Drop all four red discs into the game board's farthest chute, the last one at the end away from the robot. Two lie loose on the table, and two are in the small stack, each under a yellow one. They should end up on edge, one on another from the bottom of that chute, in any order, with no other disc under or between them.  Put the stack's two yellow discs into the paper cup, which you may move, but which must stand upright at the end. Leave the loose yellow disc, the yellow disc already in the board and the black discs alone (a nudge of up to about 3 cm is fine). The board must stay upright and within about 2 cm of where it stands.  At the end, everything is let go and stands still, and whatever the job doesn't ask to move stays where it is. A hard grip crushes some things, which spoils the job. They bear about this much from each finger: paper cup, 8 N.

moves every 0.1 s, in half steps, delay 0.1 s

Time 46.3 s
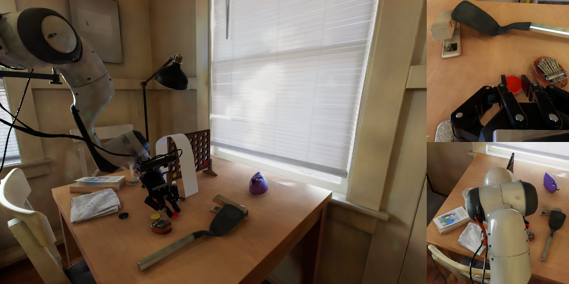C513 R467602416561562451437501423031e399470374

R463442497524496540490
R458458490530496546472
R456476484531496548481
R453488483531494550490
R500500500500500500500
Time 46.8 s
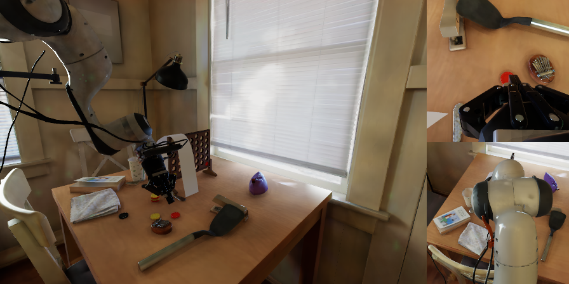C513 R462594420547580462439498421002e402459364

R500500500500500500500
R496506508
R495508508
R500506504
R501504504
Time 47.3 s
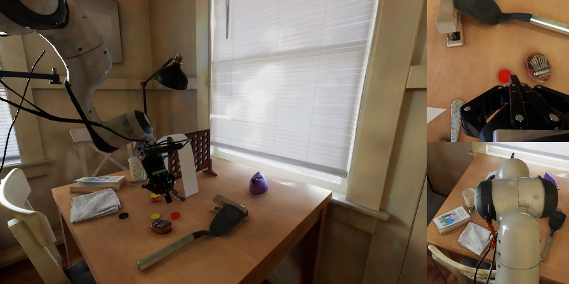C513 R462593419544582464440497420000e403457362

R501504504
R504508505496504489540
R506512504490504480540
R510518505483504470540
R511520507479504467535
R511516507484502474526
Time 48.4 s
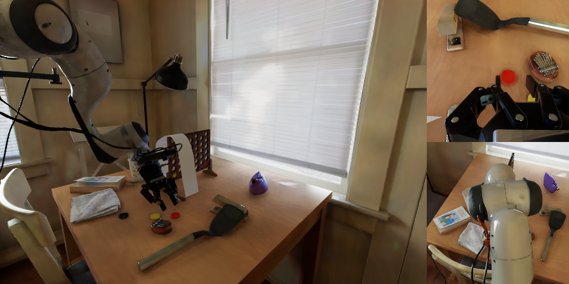C513 R463599420556568453436500423048e400467371

R512506504493500486500
R510500503494500489500
R511494500497500493500
R510490498498500494500
R510488498498500494500
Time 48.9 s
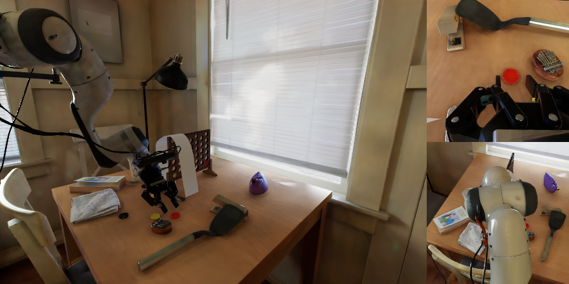C513 R463602421559564451436501424048e399471375

R507490497498498494500
R506492498
R501494497
R499498496
hold
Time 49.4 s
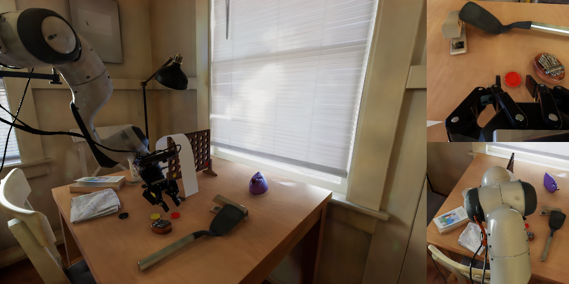C513 R465600421561562451436502423048e398471375

hold
hold
R500500496
hold
hold
hold
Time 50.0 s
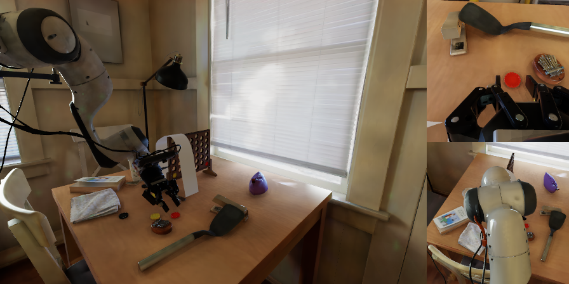C513 R465600420561562451436502423048e398471375

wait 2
R505506496
R509512490
R512516487
R513520489
R514522491501500504500
R511524494
R509528497
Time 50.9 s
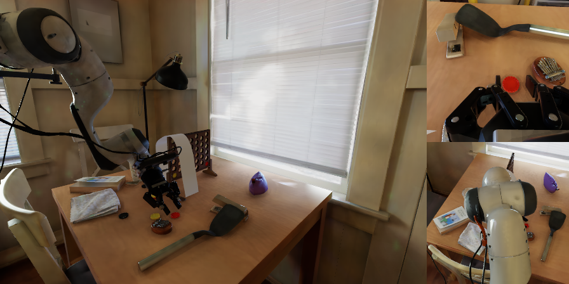C513 R466601417562561450436501423048e399471375

R508528499
R507522502
R506518504
R507514506
R507512506
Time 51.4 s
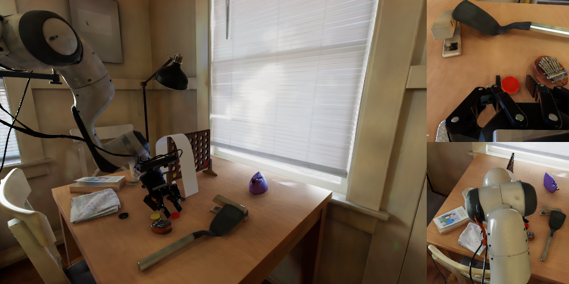C513 R467603416561561450436501423048e399472375

R507512506
R506510504
R504508505
R501506504
R498504507
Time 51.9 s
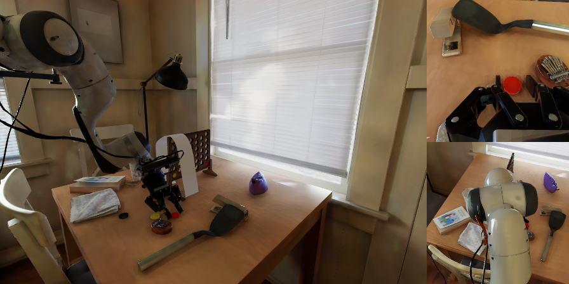C513 R468605416561562450436501423048e400472375

R498502505
R498500505
hold
hold
hold
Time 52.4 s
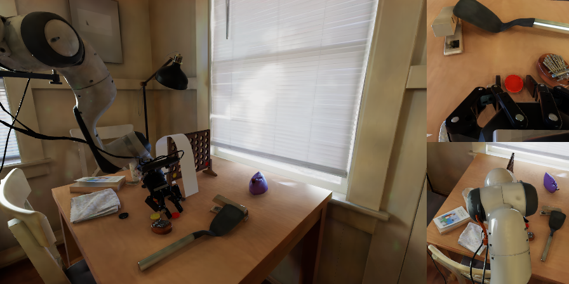C513 R467605417561563451436502423048e400473375

hold
R499500496
R500500496
R500500496
R500500496
R500500496
R500500496
R499500496498500501460
R499500496498500501460
R499500498500500500460
R500502500500500500466
R500502500501500502469
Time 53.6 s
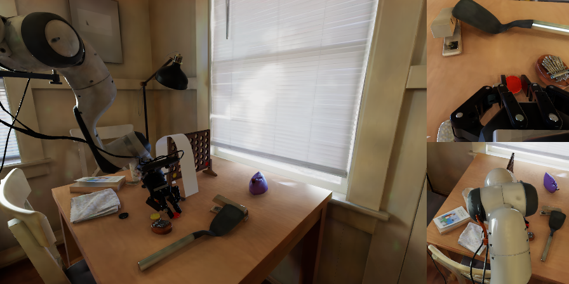C513 R467605417561562450436501423031e400473375

R500502500501500502469
R500502500501500502469
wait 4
R498474501501500504490
R496446501504498505490
R484438504513498517490
R469432503521496528490
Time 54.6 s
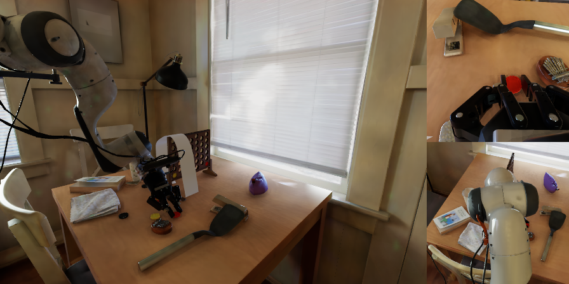C513 R468604418560563451437500423031e401471374

R457440499527496539490
R450446491529496545490
R446456486527496545490
R443466485527496545490
R442472487527494545490
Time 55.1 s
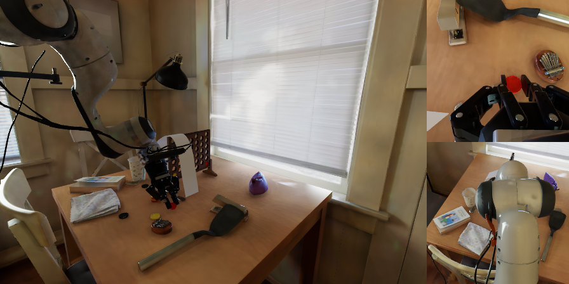C513 R463598421543583465439499421031e405460364

R442476487529494545490
R443476489529494545490
R445476489529494543490
R443476491529494543490
R443476491529494543490
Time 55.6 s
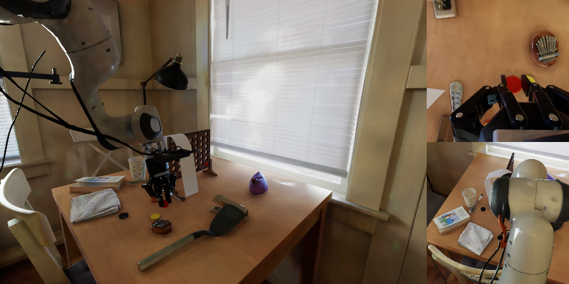C513 R456597423517597484442497418031e410454353

R444478493529492543490
R446478492529492543490
R446480492528492541490
R447482494528492541490
R445484495528492541490
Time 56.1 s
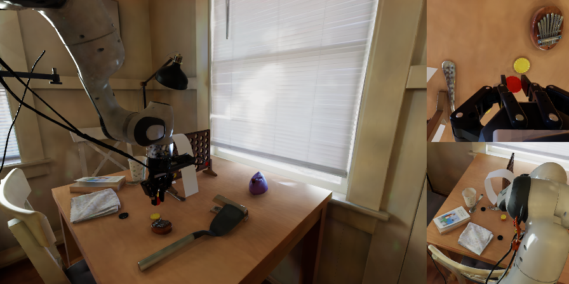C513 R448595424489599503446497416031e417452344

R446488499529492543490
R445494501529492543490
R443500502527490545490
R440508505528490547490
R439514508529490549490
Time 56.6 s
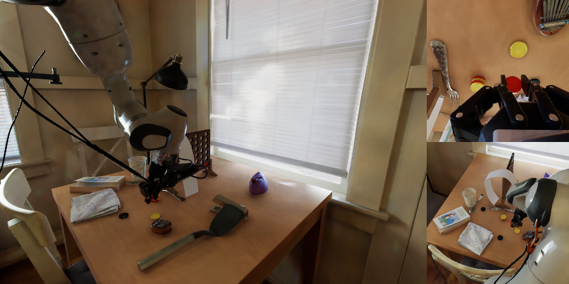C513 R442593424464591521449500414031e426453335

R448522511523492538490
R461526515515494529490
R468524516510494520490
R470514516506494515490
R473508512504494511490
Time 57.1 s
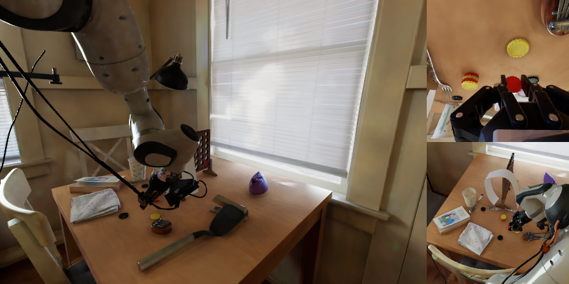C513 R438598424449581529451501413031e436461330

R476508509503494509490
R479510506501496508490
R480512503500496506490
R480512503500496506490
R482508503500496504490
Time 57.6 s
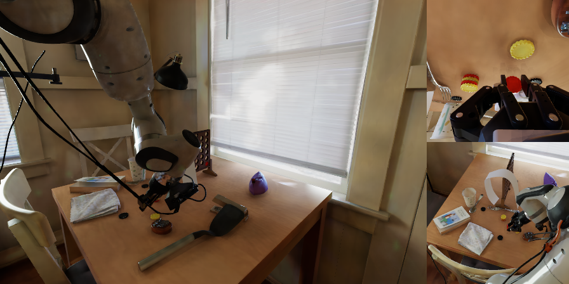C513 R436600425447579530452501413031e438464330

R484506502
R485504501
R487502500
R487502499
R487502499
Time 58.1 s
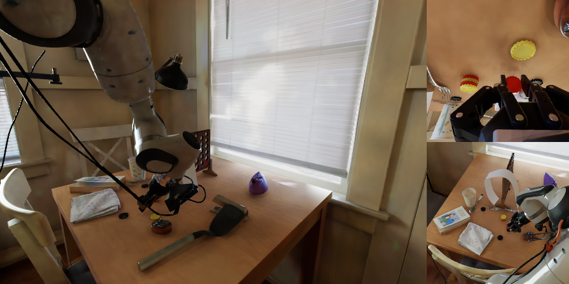C513 R436600425446579531452501412031e439464330

R487502500
R491502499
R496500500
hold
hold
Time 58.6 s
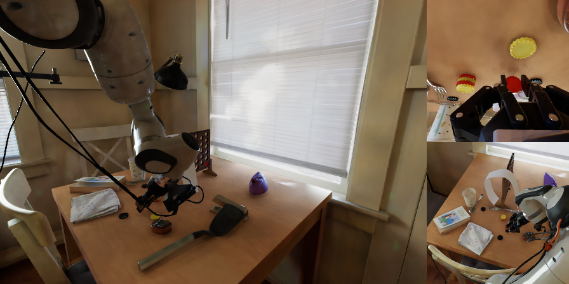C513 R434601425445578529453500412031e439465331

R504498499
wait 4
R497500499
R497504499
R497508499
R499510498
R499510498
R500508500
